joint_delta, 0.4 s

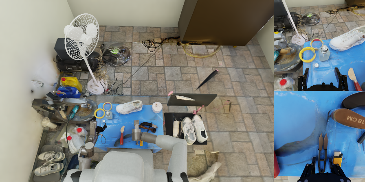R joints 40 22 -94 -79 123 18 -63, 274 -61 16, 1 0 -100, 1 -100 0, 33. L joints 36 13 2 -120 -10 29 1, 366 240 194, 81 -11 -58, -12 -99 1, 70. Camera 70 -48 1410, 45 -1 -89, 1 -100 1

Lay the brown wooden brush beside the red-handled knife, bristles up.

R519528517426529495447501
